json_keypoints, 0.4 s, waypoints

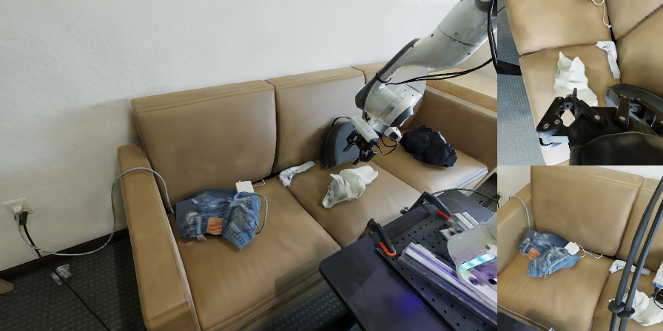R 517 -189 203, 18 27 -95, 97 -22 12, 78. Camera 43 607 835, 64 -38 -67, -46 -89 6
{"arm": {"points": [495.3, -221.1, 316.4, 469.1, -178.4, 196.8, 564.0, -200.0, 208.5]}}

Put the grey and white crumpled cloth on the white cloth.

{"arm": {"points": [575.9, -119.8, 309.3, 567.8, -110.2, 182.0, 651.8, -123.9, 206.4]}}
